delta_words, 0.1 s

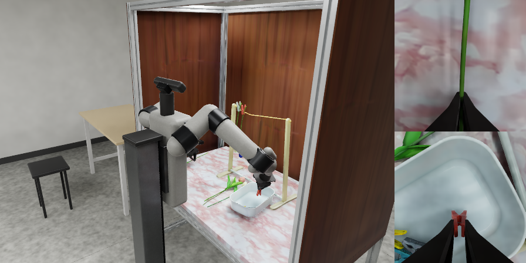R 331 807 1344, -11 92 37, 96 0 29, 12. L -20 860 1798, 31 93 22, 59 0 -81, 3. Base. Camera 895, 0 34 94, 100 0 0

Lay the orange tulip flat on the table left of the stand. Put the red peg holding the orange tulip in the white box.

R down 15 tipaway 0 close 12 L left 2 down 13 away 5 tipnear 1 tipleft 2 close 3 B500500500
